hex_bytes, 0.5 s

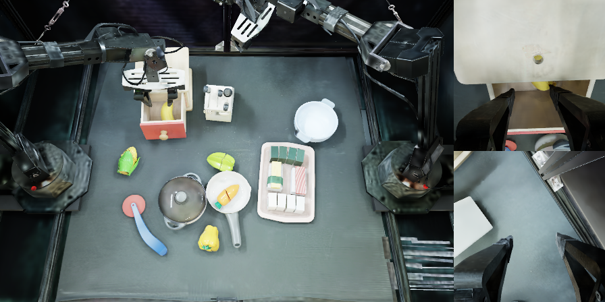R 58 757 658, -20 97 16, 58 -1 82, 48. L -176 803 487, -3 100 -1, 100 3 6, 41. Camera 900, 1 92 40, 100 -1 0

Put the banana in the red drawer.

80080080080080080034D8037FF7148107F8800392
